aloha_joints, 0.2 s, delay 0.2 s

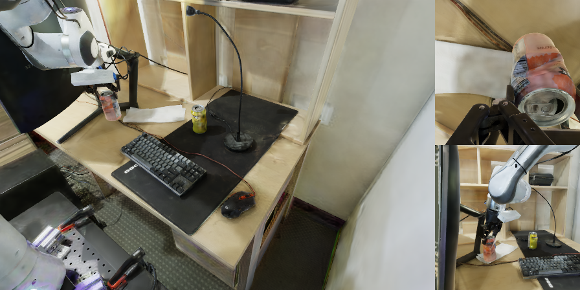R joints 10 24 28 -116 -14 151 -3, 523 406 160, 16 18 -97, -73 68 1, 64. Camera 99 -469 627, 61 45 -65, 59 -81 -1
[0.174, 0.420, 0.485, -2.022, -0.244, 2.643, -0.048, 0.73]

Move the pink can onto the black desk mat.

[0.071, 0.263, 0.481, -2.205, -0.163, 2.698, -0.050, 0.72]
